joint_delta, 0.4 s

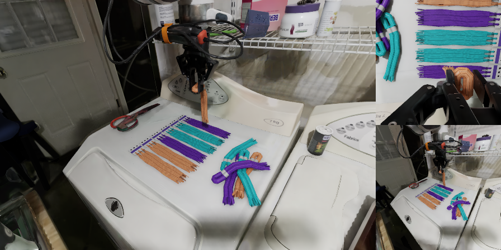R joints -9 13 -5 -96 2 108 -15, 610 -135 213, -3 3 -100, -3 100 3, 30. Camera 194 -488 446, 59 58 -57, 66 -75 -8

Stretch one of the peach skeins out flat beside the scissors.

R590540543553473494649470
